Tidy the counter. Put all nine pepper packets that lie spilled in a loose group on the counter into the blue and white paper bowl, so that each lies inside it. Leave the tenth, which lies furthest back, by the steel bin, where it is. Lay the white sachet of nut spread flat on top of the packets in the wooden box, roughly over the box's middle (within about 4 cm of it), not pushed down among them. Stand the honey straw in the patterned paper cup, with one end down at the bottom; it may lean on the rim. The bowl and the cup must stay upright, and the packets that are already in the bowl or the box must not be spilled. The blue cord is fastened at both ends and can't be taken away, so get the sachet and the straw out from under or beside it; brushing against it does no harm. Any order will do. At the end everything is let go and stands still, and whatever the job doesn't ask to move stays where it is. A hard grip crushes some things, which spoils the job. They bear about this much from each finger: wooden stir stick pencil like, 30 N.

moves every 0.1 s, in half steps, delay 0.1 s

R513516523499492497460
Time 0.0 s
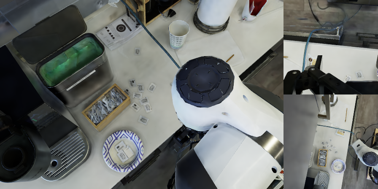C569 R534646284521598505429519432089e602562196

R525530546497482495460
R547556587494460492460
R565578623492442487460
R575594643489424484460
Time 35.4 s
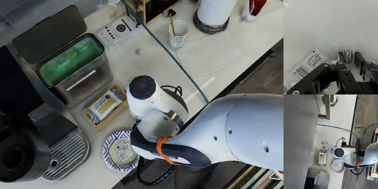C569 R495710305499600501458500409024e565568247

R489404471
R469376441
R440396396
R420430362
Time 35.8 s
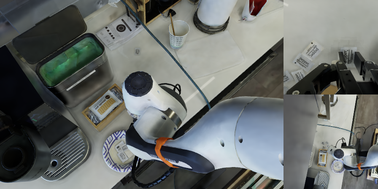C569 R490699301499600501458500409024e566566243

R415466345
R418490346
R442514377
R460532411
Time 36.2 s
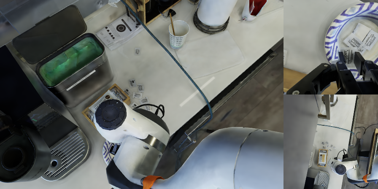C569 R475696278498600500459500409024e565565237

R480544451
R492552480
R495538496
R497522501
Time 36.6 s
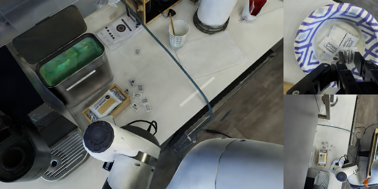C569 R473703272501600499458500409024e562566238

R498506506
R497496508
R497494508
R497494508
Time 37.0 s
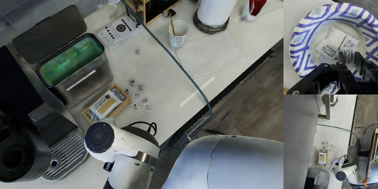C569 R473704272500600499458499409024e560567239

R498494506
R499494502
R500496500
R501496498
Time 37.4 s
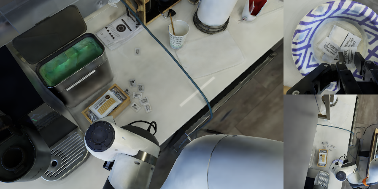C569 R472704272500600500458499409024e560567239

R503496499
R503496499
R504496499
R504496499
